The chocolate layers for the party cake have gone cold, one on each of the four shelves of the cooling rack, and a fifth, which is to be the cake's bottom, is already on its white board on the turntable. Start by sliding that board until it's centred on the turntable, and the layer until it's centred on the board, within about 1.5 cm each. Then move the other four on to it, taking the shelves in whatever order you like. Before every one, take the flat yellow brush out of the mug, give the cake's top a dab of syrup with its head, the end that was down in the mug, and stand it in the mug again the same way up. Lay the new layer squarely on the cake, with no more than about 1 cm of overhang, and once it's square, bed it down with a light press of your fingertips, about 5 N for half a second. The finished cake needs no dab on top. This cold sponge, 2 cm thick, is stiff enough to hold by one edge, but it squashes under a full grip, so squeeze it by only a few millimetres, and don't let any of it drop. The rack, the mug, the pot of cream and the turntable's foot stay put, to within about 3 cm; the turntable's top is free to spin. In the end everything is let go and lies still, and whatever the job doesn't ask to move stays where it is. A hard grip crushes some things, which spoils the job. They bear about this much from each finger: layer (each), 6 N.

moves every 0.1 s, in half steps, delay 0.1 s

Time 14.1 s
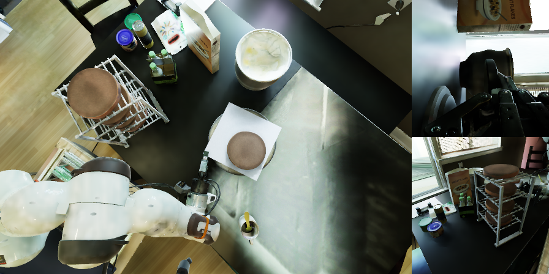C583 R492714258519500598501400499003e438607224

R498498499499500497527
R498500499499500497525
R498502499498500499516
R499502497498500499507
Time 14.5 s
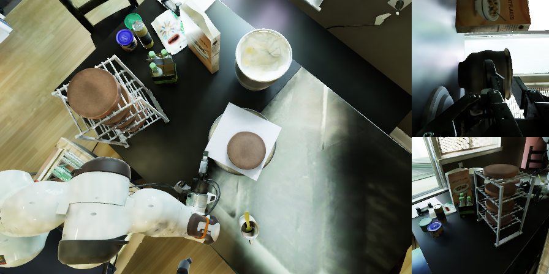C583 R492713258519499598500400499030e438607224

R499502497
R499502497
hold
hold
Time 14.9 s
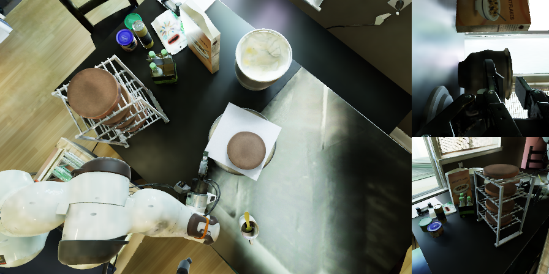C583 R492713258519499598500400499030e438607224

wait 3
R493502474
R488502447
R486498433495506506500
R488490429493512514500
R490480453489520523500
